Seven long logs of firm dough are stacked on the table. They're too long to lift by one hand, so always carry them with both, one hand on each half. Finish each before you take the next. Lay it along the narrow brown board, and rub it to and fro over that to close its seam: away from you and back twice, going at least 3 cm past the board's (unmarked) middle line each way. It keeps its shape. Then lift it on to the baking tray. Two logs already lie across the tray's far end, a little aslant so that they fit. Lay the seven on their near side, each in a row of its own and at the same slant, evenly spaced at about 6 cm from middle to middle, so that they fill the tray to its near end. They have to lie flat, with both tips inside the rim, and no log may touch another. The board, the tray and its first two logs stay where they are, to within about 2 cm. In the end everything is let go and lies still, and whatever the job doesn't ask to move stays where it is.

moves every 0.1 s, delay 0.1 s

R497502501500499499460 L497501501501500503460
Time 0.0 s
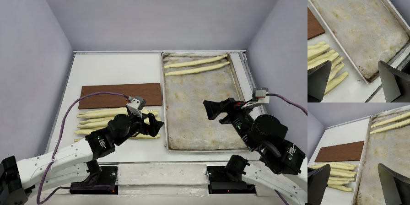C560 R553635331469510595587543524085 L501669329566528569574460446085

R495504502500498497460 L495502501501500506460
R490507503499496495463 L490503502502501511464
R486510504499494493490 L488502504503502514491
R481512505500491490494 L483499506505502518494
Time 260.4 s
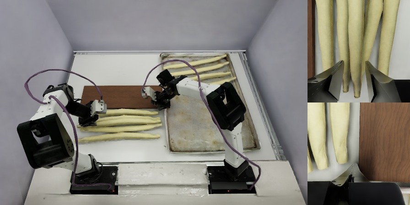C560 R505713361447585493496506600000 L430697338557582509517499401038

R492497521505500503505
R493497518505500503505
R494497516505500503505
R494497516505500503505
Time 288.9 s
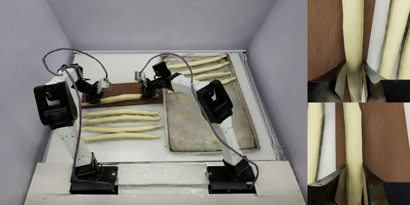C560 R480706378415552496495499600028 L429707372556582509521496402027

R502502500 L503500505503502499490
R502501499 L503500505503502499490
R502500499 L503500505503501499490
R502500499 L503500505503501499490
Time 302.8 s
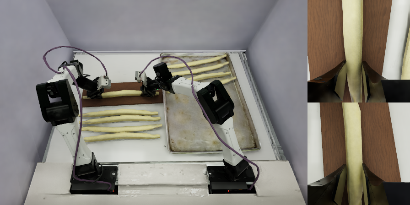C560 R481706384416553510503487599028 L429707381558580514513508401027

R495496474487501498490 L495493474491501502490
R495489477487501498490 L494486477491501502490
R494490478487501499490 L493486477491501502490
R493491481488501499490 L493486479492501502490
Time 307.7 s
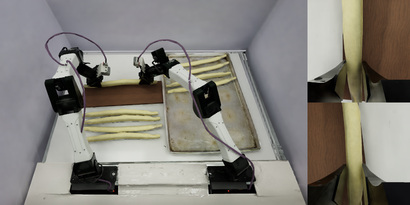C560 R478701401416554506503493600027 L426703398558581513513506401027

R506529493494497498490 L507517496494499500490
R505528493494497498490 L507516496494499500490
R505525492494497498490 L506514496494499500490
R506520492494497498490 L507511495494499500490
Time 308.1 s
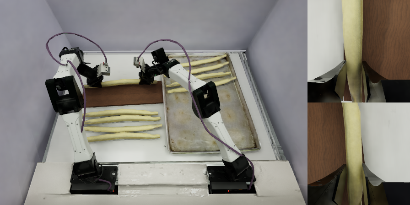C560 R478702401416554506503493600027 L426704398558581513513506401027

R506520492494497498490 L507511495494499500490
R505520492494497498490 L506511495494499501490
R505520492495497498490 L506511495494499501490
R505520492495497498490 L506511496494499501490
R505520492495497498490 L506511496494499500490
R505520492494497498490 L506511496494499500490
R505519492495497498490 L506510496494499501490
R503517493496497499490 L504507497496499501490
R500511494498497499490 L501501498
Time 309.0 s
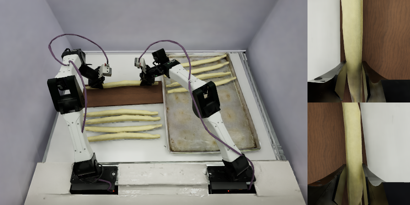C560 R480704400416554504503497600027 L428707397558581510514502401027

R499508494
R499508494
R500507495
R502507496
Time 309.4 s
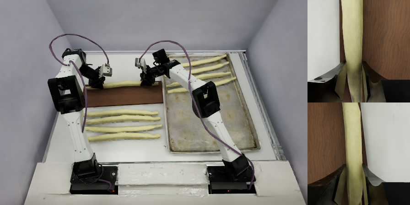C560 R480705401416554503502497600027 L428707397558581509514502401027

R502506497
R502506497
R502506497
R502505497
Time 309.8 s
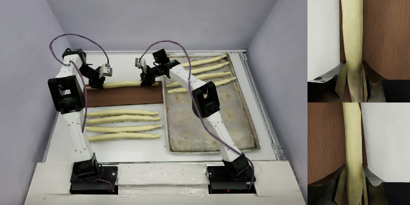C560 R480705401416554503502497600027 L428707397558581509514502401027

R502505497
R502504497
R502504498
R502504498
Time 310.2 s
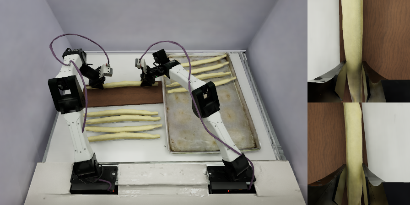C560 R480705400416554502501497600027 L428707397557581509513502401027

R502503498
R501503498
R502503498
R502503499
R501503499
R501503499
R501503499
R501502499
R501502499
R501502499
R501502499
R501502499
R501502499
R501502499
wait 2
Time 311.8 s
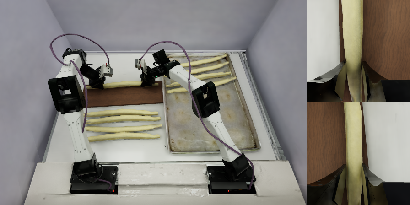C560 R480706400416554502500497600027 L428707397557581509513502401027

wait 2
R500499499 L499499498
R500498498 L499499497
R501496490 L500498489
R502494482 L500498481499499499490
R502494468 L501498467
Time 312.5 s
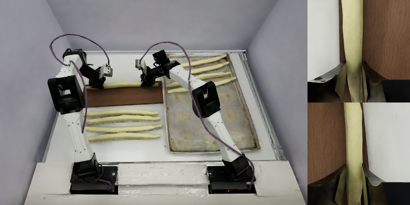C560 R480706399416554502500496600027 L429707396557581510513502401027

R501495459498501500490 L500498459497499500490
R499495458 L498499457
R497495459499502501490 L497499458
R494495461 L495499462
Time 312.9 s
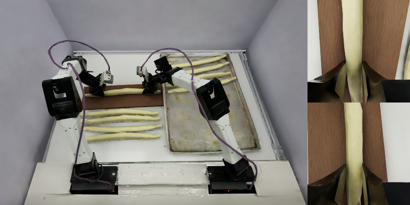C560 R483706386417556500500499600027 L432707383559580507514498401027

R493495470 L493499471501500502490
R491495478500502502490 L492499480
R491496491500502502490 L491500494502500502490
R491497496500502502490 L491500499503500502490
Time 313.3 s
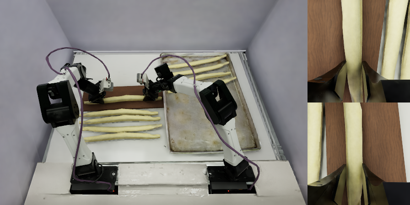C560 R484706376417556500499499600028 L433707372559581506514497401027

R490502496 L491503499
R490507497499502502490 L491505499
R490502508499502502490 L490500511
R489497520 L489494522
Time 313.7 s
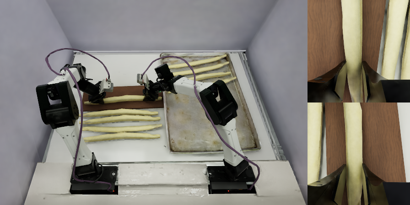C560 R484706376417556501499498600028 L433707372559581507514498401027

R488497534 L488494537
R487497548 L488494551503500502490
R489496556505502504490 L489494558507500502490
R491496559507502504490 L490493561509500501490
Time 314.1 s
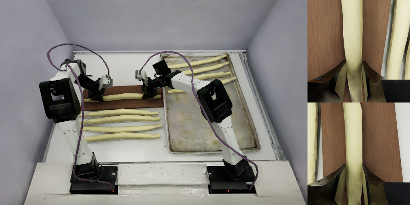C560 R482706381418558496500506600028 L431707377559581501514491401027

R492495559509502504490 L492493562510500501490
R493495552509501503490 L494494555511500501490
R495497542510501503490 L496495545511500500490
R497501529509501503490 L498499531510500500490
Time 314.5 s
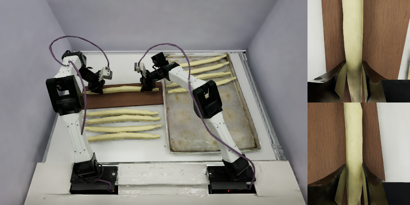C560 R480707392418557496500506600027 L429707389558582502515492401027

R499505525509502503490 L499504527510501500490
R498502522510502503490 L499502525510501500490
R497499521510501503490 L499500524510501500490
R498495513509501503490 L499499516510501500490
R499492505509502503490 L500497508510501500490
R500493491509502503490 L501497493509501500490
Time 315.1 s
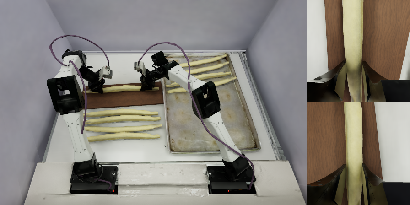C560 R480707393418557496499506600027 L429707389557582502515492401027

R502493479507502502490 L501498480508501500490
R502494470504502501490 L500498471505501500490
R498494469503502501490 L498498470504501501490
R496493473503502502490 L496498474504501501490
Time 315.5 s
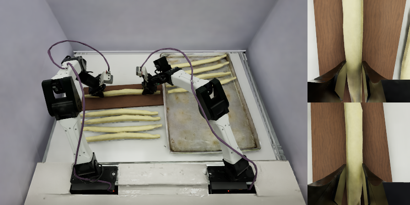C560 R483706385417556498499501600027 L431707381559581505515496401027

R494493477502503502490 L495498479504501501490
R493493486501503502490 L493498487503501501490
R492494490501503502490 L492498491503501501490
R492494491500502502490 L492499493503501502490
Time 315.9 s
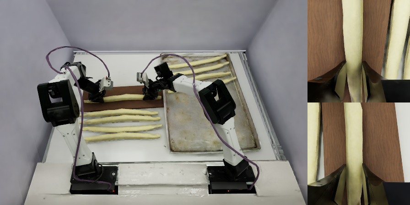C560 R484706378417556499499500600027 L432707374559581506514496401027

R492495492500502502490 L492500493502501502490
R492496493 L492501494
R492500495499502502490 L492502497
R492503496498502502490 L492504498
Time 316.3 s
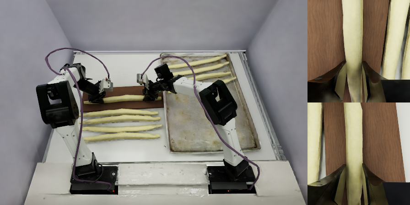C560 R484706376417556500499498600027 L432707373559581507515498401027

R492506496498502501490 L492505498
R492506496498502501490 L492505498
R492502498498502501490 L492503499
R492499499 L492501501
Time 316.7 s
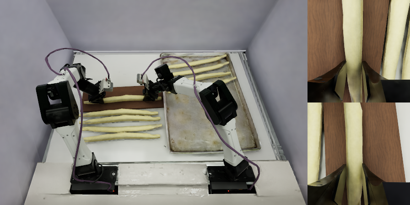C560 R484706376417556501500498600027 L432707373559581507515498401027

R492499499498502501490 L492501501
R492499499 L492501501
R492499499498502501490 L492501500
R492499499498502501490 L492501501
R492499499 L492501501
R492499499 L492501501
R492499499 L492501501
R492499499 L493501501
R494499502 L494501503
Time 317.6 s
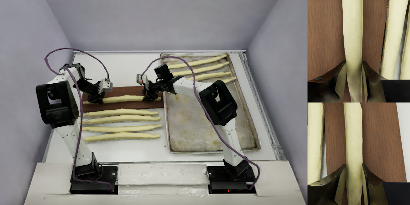C560 R483706375417556500500499600027 L431707372559581506514496401027

R496499504 L497501505503500502490
R497499506 L498501507504500501490
R497499506 L498501507504500501490
R497498506 L498501507503500501490
R497499506 L498501506503500501490
R497499505 L498501506503500501490
R497499505 L499501505503500501490
R497498505 L499501505
R497498505 L499501505
R498499505 L499501505
R498499505 L499500505
R497498505 L499500505
R498499505 L499500505
R498499505 L499500504
R498498505 L499500504
R498498505 L499500504
R497502506 L499502505
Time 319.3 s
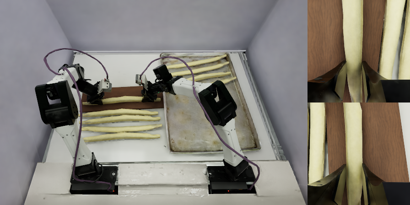C560 R482707375417556500500501600027 L431707371559581505514496401027

R497506507 L499503506
R497506511 L498503510
R496506515 L497503514
R495506519 L497503518
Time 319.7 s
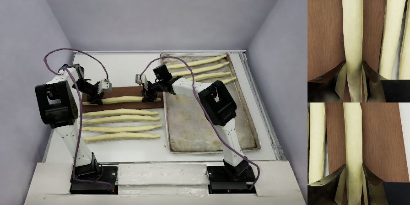C560 R482707375417556499500502600027 L431707371559581505514496401027

R495506523503501502490 L497503522
R500500500500500500490 L500500500500500500490
R500500500 L500500500
R503500493 L502500498
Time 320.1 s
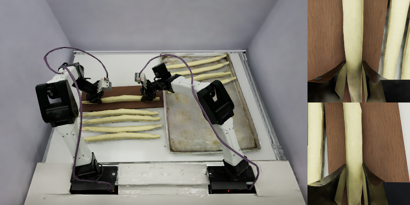C560 R481707376417556498501504600027 L429707373557582505515496401027

R503500493 L502500498
R503501493 L502500498
R503501493 L502500498
R503501493 L502500498
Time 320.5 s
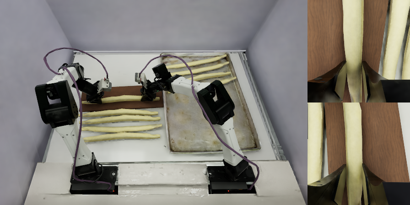C560 R481707376417555499501503600027 L429707373557582506515497401027

R503501493 L502500498
R502490495 L502492500
R502479497502500500490 L501484502
R502478496 L501482501
R502478494 L501480499
R503480492501499500490 L502482496
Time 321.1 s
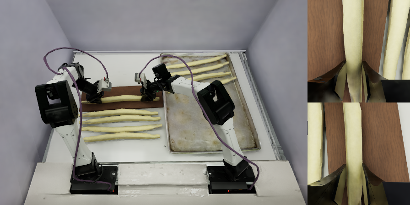C560 R481706376417556500502503600027 L429707373557582506514498401027

R504482489 L503483493
R505483487500499500490 L504484490498500498490
R505484486 L504484489498500498490
R506484486 L504485489497499498490
